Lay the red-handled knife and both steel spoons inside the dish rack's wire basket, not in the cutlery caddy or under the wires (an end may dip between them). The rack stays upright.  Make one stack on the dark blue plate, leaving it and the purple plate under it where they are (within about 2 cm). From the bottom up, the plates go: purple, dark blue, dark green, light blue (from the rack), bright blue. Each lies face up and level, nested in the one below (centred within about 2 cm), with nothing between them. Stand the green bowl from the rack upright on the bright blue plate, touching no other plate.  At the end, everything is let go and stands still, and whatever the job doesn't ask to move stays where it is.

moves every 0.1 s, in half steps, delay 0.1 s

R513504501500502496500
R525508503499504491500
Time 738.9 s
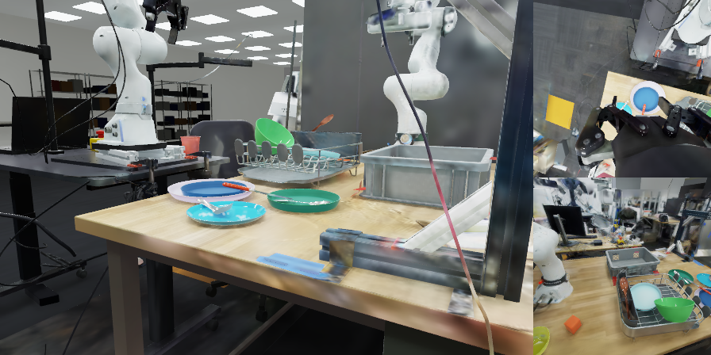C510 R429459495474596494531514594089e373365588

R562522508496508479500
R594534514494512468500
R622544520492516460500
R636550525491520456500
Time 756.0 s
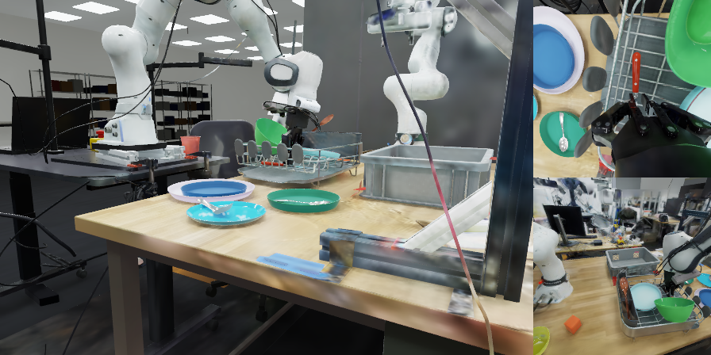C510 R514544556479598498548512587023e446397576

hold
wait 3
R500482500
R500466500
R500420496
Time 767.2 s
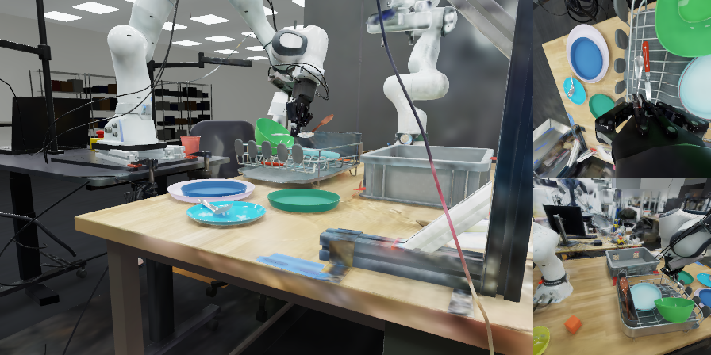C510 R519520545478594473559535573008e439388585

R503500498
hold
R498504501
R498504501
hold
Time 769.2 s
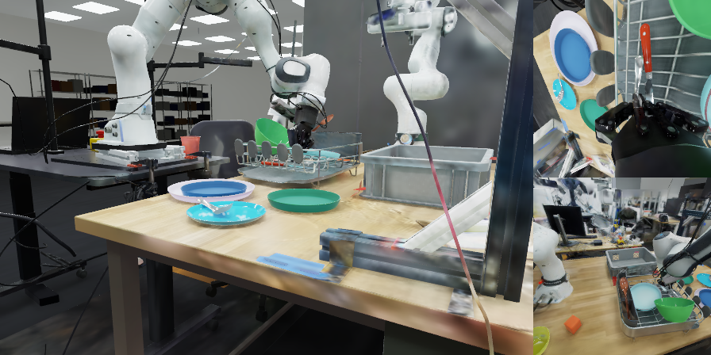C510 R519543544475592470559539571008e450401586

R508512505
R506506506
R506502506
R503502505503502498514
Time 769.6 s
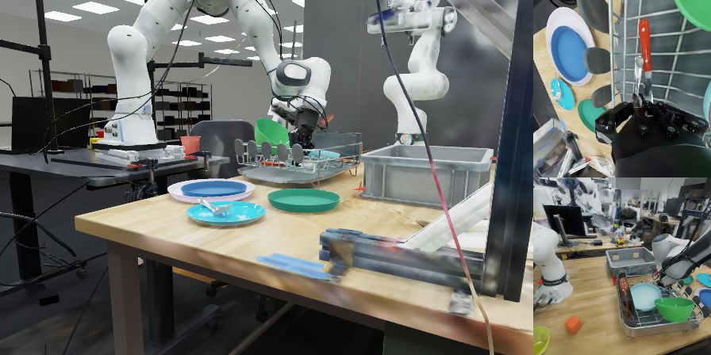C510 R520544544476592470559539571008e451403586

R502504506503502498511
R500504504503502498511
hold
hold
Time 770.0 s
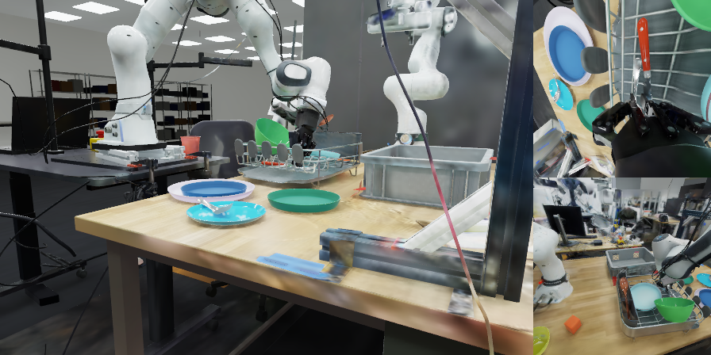C510 R520544544476593471560538571019e451403585

hold
R498500504
R498500504
hold
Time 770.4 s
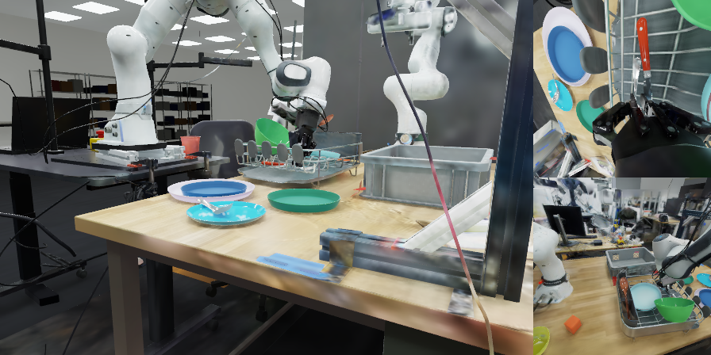C510 R520544544476593471561537570019e451403585

hold
hold
hold
hold
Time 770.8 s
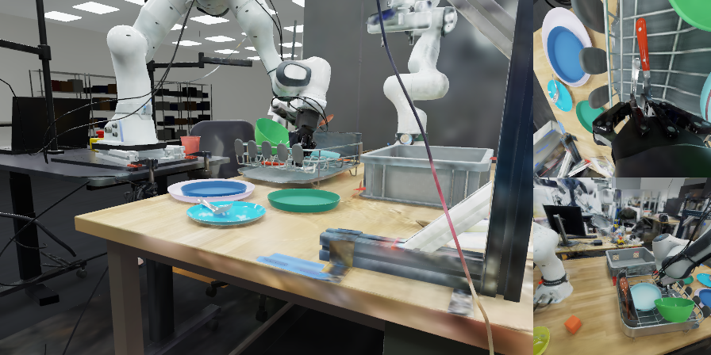C510 R520544544476593472561537570019e451403585

hold
hold
hold
hold
hold
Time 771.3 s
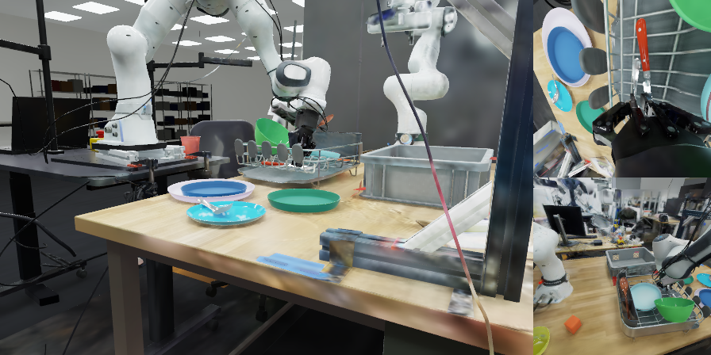C510 R520545544476593472561537570019e451403585

hold
hold
hold
R500480500
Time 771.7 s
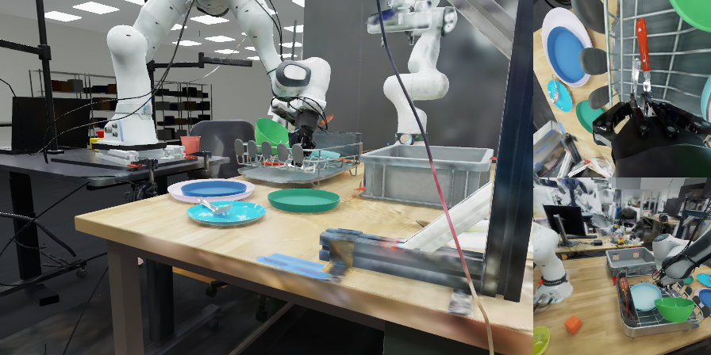C510 R520545544476593472561537571019e451402585

R500462500
R499416498
R494374499
R485340484503502501500
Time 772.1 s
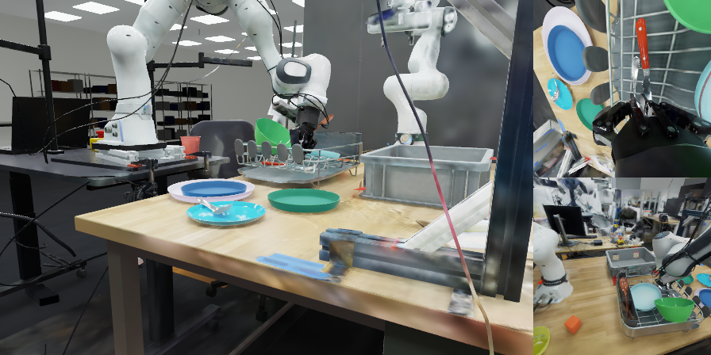C510 R522539545478593472561536571019e448399585

R477320467504502500500
R464350433513500494508
R453390404520500490508
R444452370526500486506
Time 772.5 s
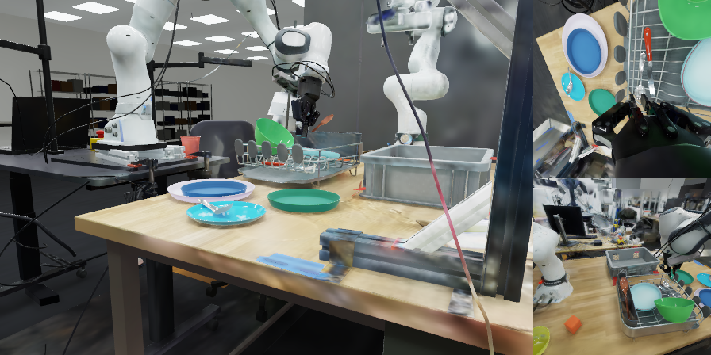C510 R522516538482595476562530573027e439388581

R444500348530500481500
R451534340533498477500
R459548341533498474500
R469552347532496472500
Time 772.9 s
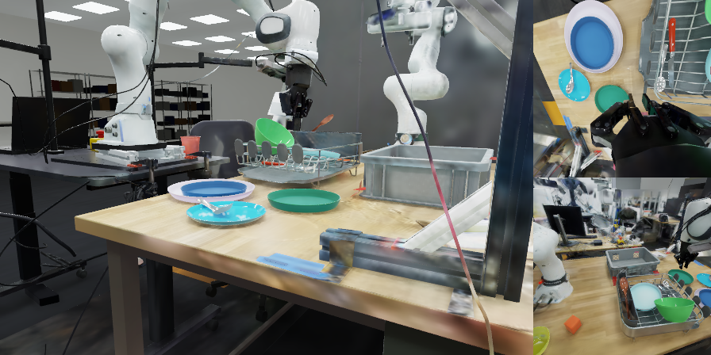C510 R513516514493599493564510576027e433385569

R478556349531496474500
R485556346531496474500
R494558341532496472500
R497560338532496472500
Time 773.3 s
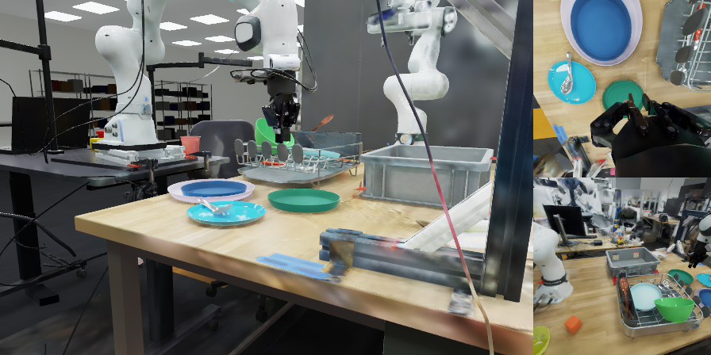C510 R505523491507599508563489577027e430391552

R497564338535494473500
R499570349534494476500
R503576359534496476500
R513576397526496481500
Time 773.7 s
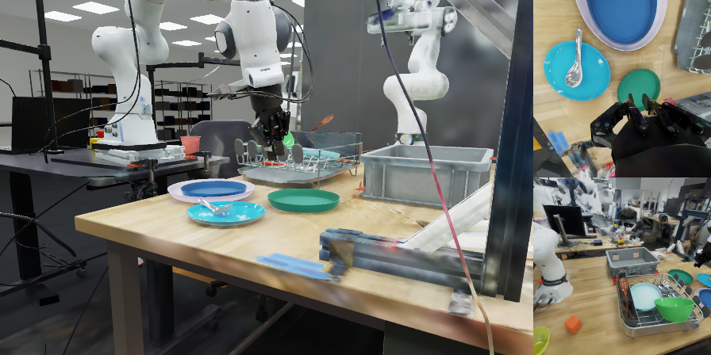C510 R500531469519595523560470574027e428403535

R520574431518496487500
R525552465512496493500
R529530486510498496500
R526510496506498498500
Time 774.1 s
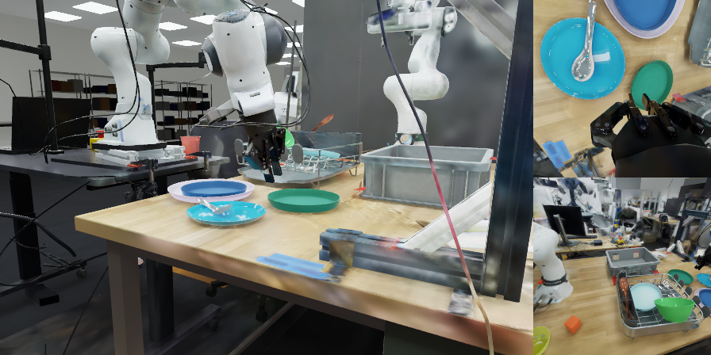C510 R501540461524593529557463573027e427416526

R517498497
R508496495
R503500498
R501504497
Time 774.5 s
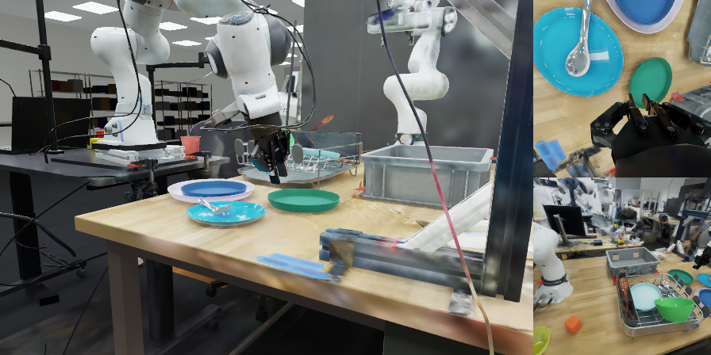C510 R503539461524592530556462573027e428418525

R498506497
R497506495
R498504497
hold
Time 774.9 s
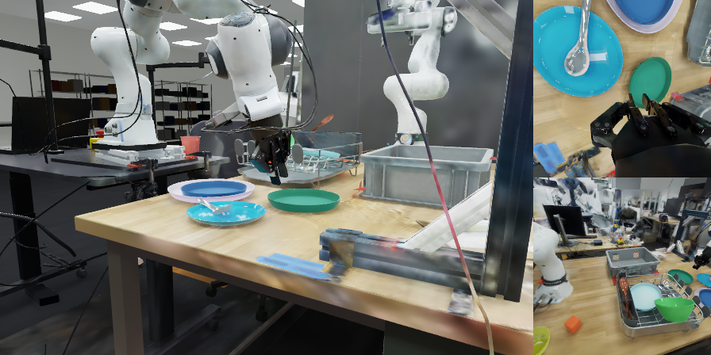C510 R503540460524592531556461573027e428419525

hold
hold
hold
hold
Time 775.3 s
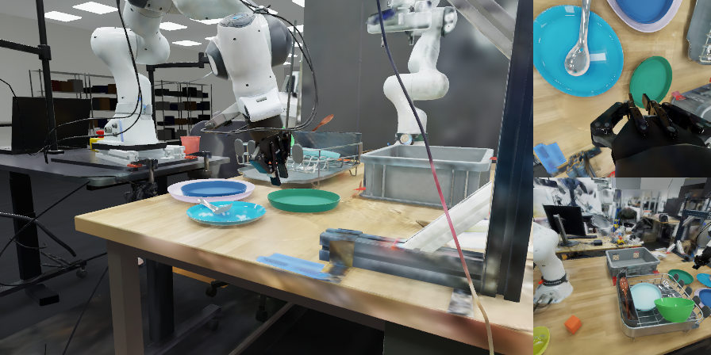C510 R503540460524592531557461572027e428420524

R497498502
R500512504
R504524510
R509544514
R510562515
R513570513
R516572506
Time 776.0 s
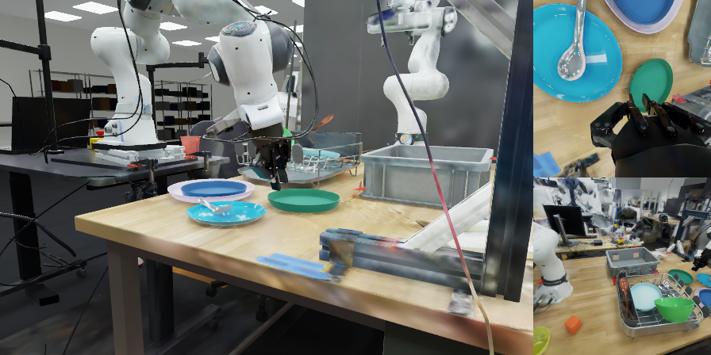C510 R503546463523591533557460572027e429423524

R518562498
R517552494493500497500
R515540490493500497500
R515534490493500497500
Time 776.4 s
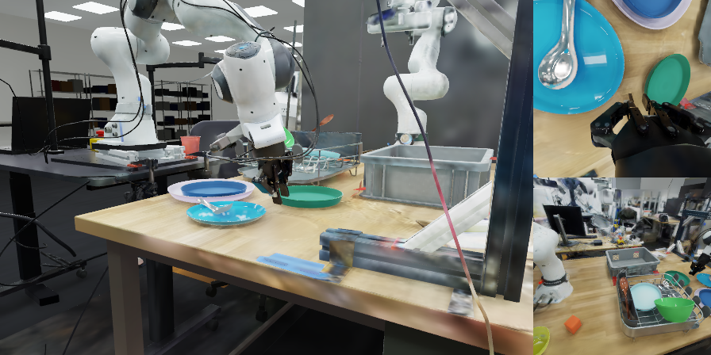C510 R504554465523591534557460572027e430427524

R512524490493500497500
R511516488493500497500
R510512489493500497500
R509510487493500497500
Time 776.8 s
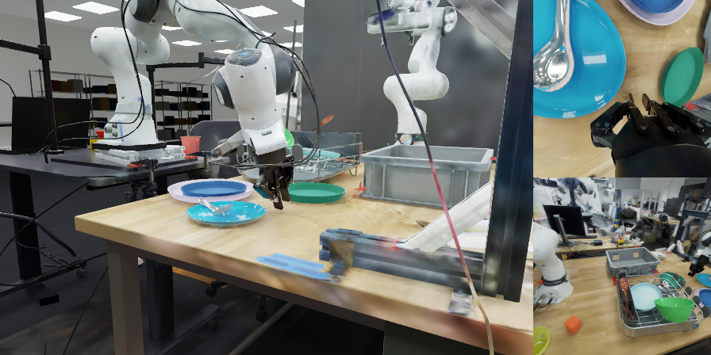C510 R505555465523591534557459571027e430429523

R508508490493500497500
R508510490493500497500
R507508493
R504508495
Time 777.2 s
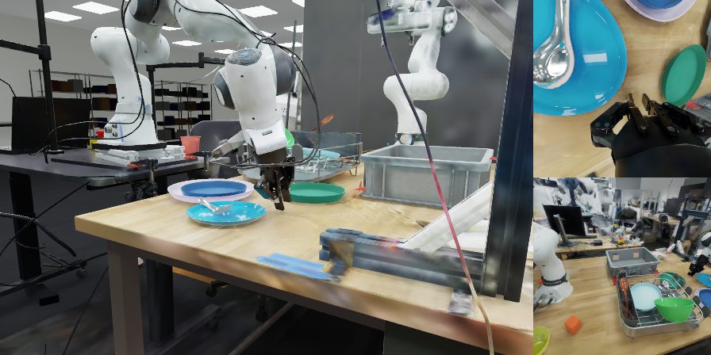C510 R506556464524592532557460572027e430430523

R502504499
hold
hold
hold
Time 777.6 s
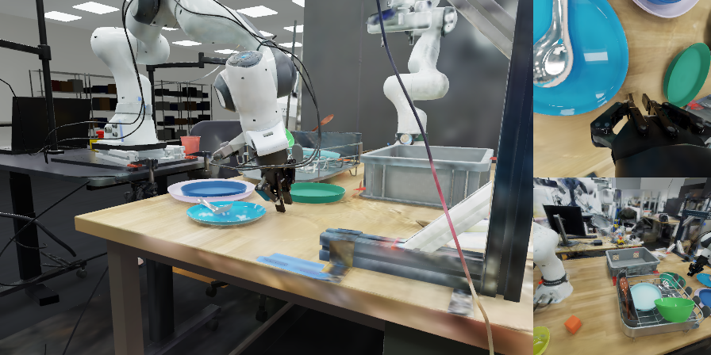C510 R506557464524592531557461573027e431430523

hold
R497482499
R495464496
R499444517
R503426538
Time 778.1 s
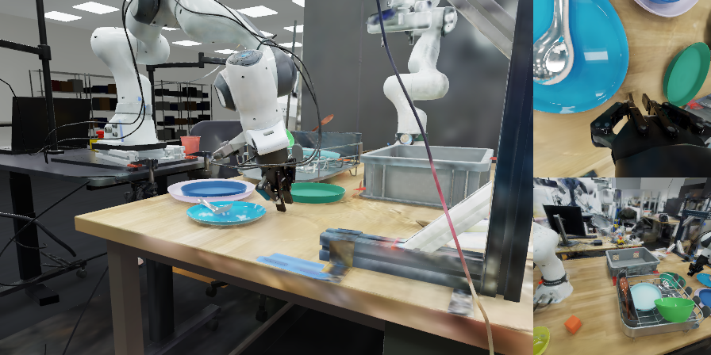C510 R507555463525592530556461573027e431428524

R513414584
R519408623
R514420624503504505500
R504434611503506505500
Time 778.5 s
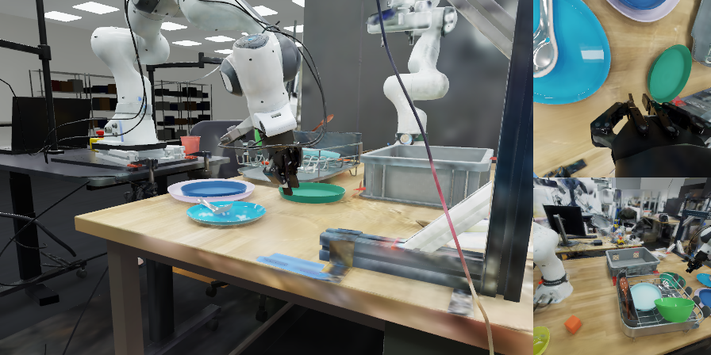C510 R513545473525592531554461574027e431420528

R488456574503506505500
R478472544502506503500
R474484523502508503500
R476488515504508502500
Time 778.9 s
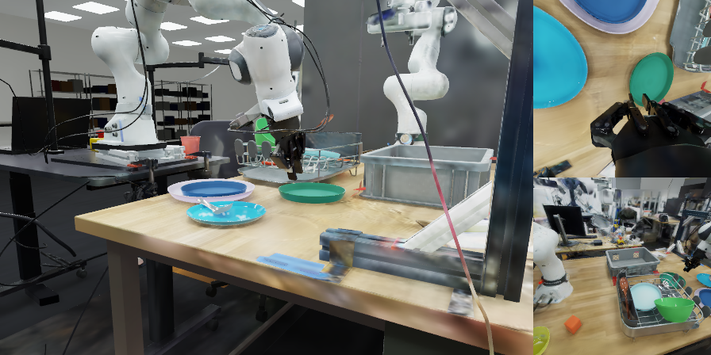C510 R514541481524592530554461575027e432412532

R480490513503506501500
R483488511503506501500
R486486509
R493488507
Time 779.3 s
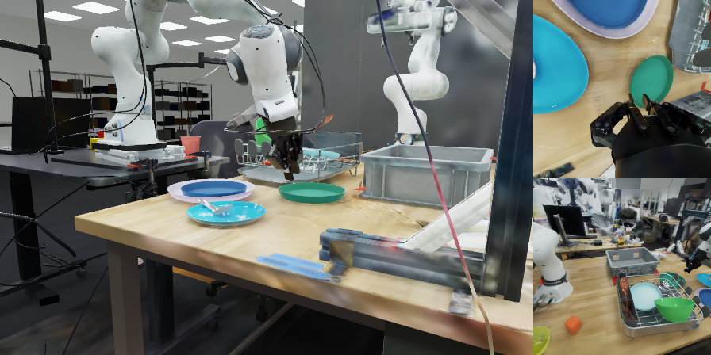C510 R511541482524592531556461573027e431410532

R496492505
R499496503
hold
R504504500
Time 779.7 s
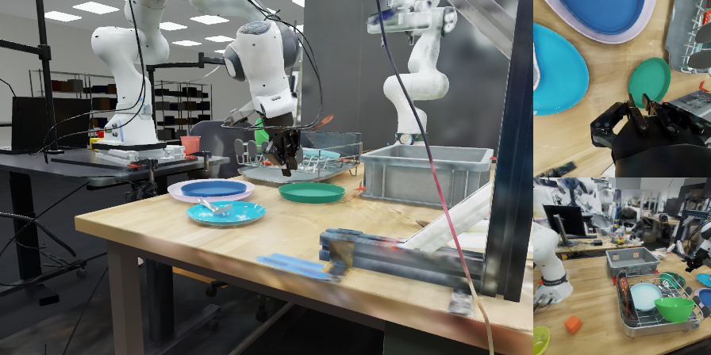C510 R511539482524592531557461573027e430408533

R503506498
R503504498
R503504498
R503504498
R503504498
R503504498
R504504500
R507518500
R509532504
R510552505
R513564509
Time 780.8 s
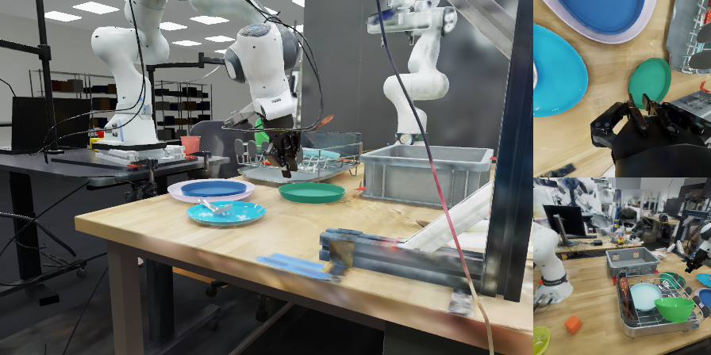C510 R511542483524592531557461572027e431410533

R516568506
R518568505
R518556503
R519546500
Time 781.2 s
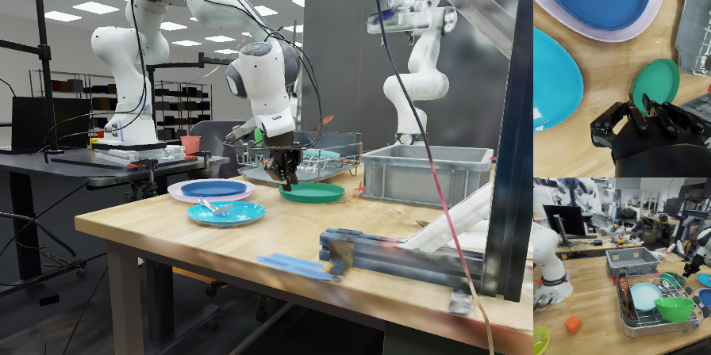C510 R511551486524592531558461572027e433415531

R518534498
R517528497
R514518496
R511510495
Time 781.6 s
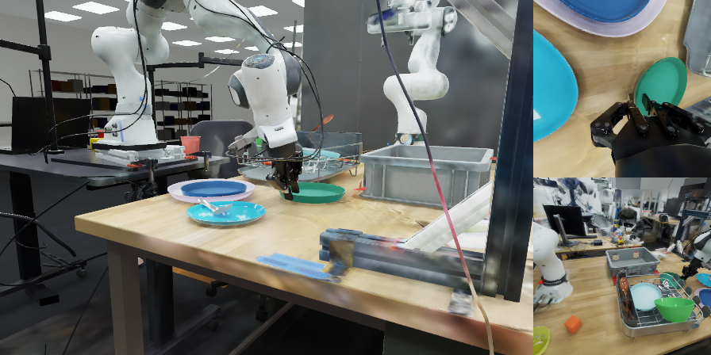C510 R513556486524592531558461572027e434418530

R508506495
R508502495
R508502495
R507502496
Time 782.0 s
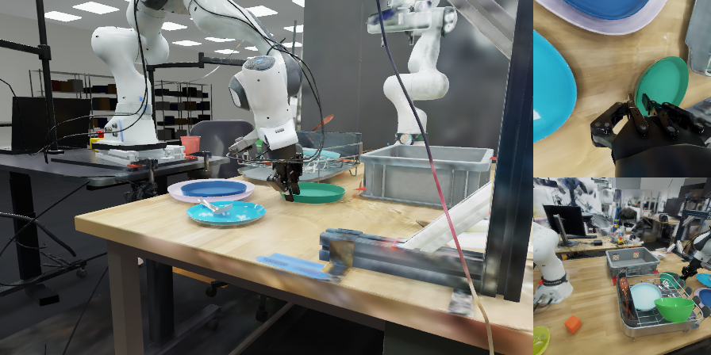C510 R513556486524592531558461572027e434419530

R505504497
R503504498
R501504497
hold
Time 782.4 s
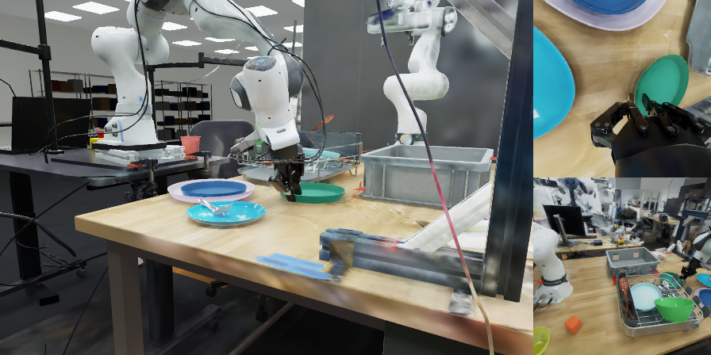C510 R514556486525592531557461572027e435420530

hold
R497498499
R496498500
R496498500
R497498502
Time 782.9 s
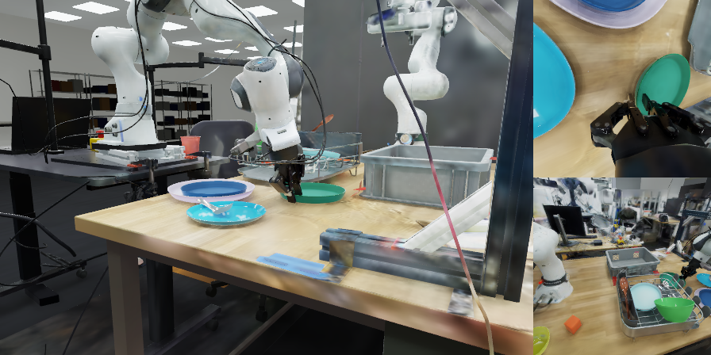C510 R514557485525592531556461573027e435420530

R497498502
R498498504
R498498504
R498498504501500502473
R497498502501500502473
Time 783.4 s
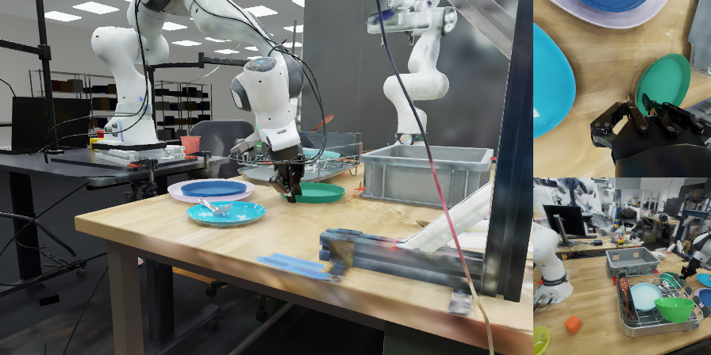C510 R514557485524592531556461573024e435420530

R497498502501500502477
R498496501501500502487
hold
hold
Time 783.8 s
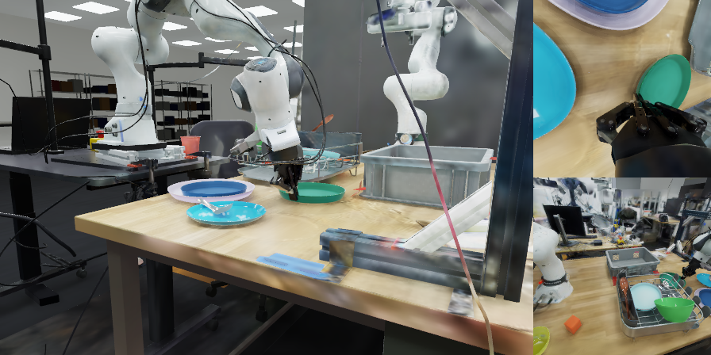C510 R514557486524592531556461573003e435420530

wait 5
R495498492
R490496480
R486490471
R486486466
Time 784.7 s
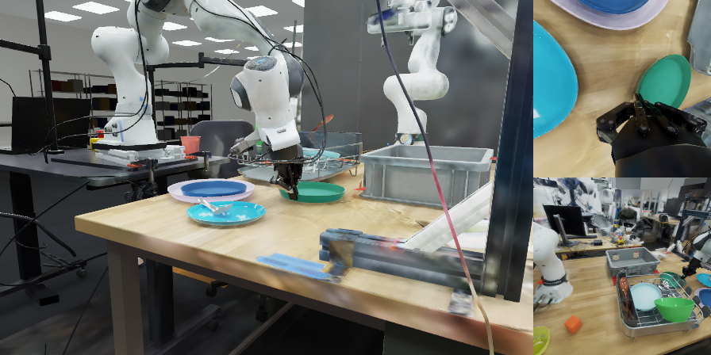C510 R513556484523592531557461573003e435420530

R487466473
R490446480
R474436493
R459432502
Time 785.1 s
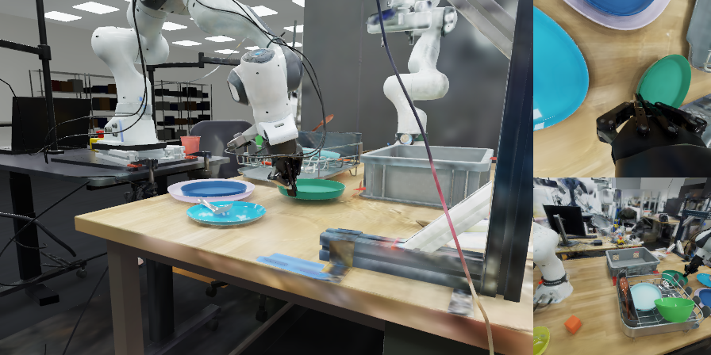C510 R513551480524592531557461572003e433417530

R404444516
R356458530500496500498
R312474539500494500498
R290482543499494498498
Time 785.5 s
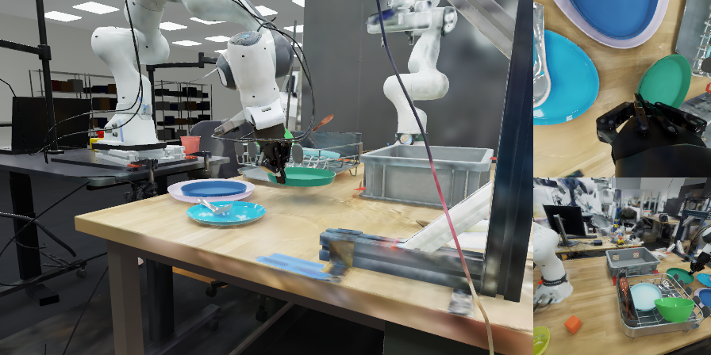C510 R498544481522592532557461572003e427408531

R288486547498494497498
R291486552497494495498
R305484550494494494498
R317484547492494495498
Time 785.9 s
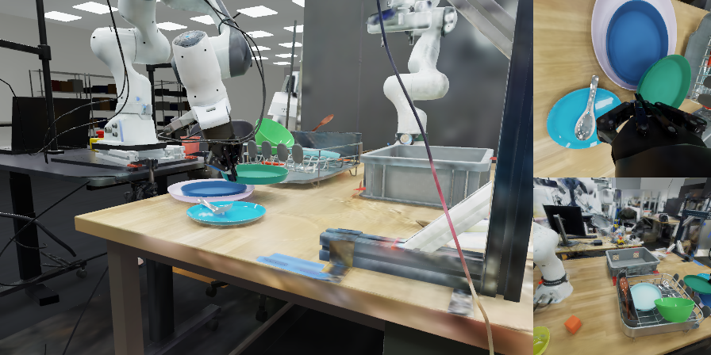C510 R467544485522591535556459572003e415396532

R359484539492496495498
R397486532492496495498
R445488521492496495498
R477492512491496496498
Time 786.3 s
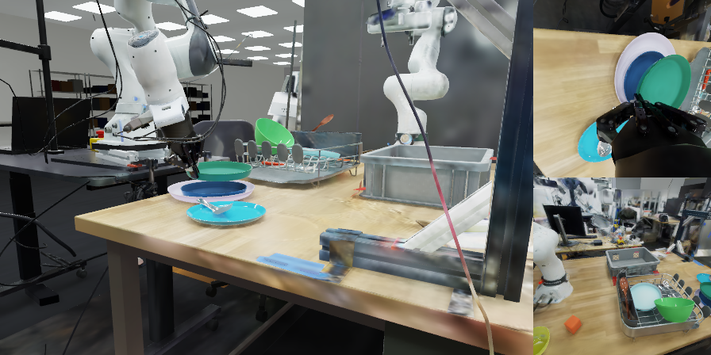C510 R448542490522591536555458572003e408390534

R496496505491496496498
R503498501491496496498
R504500500492498495498
R504500500492498495498
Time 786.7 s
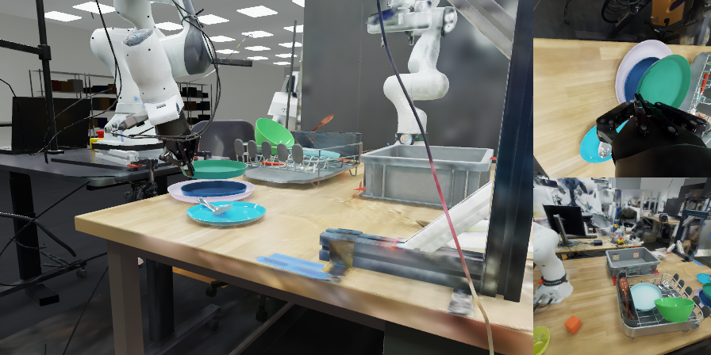C510 R447542490522591535555459573003e406388535

R503500501493498497498
hold
hold
hold
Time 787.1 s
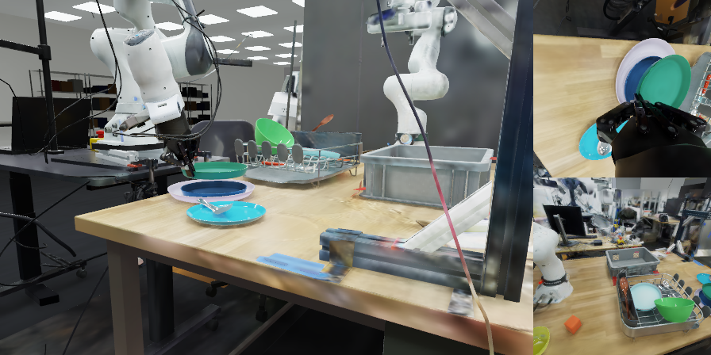C510 R447542491523592532553461575003e406388535

hold
hold
hold
hold
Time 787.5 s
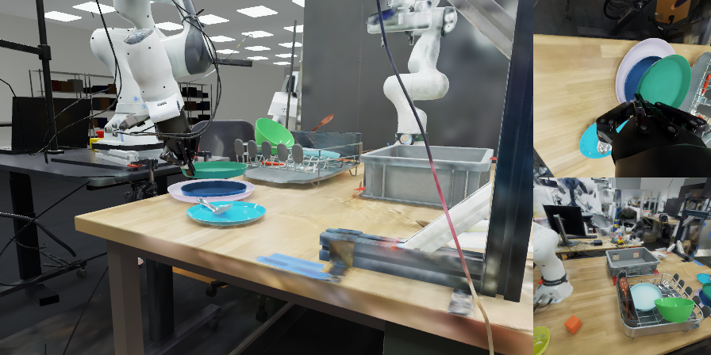C510 R447542490523592532553461575003e406388535

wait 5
R500514500
R499526498498498501498
R499536498
R501544497
R501548497
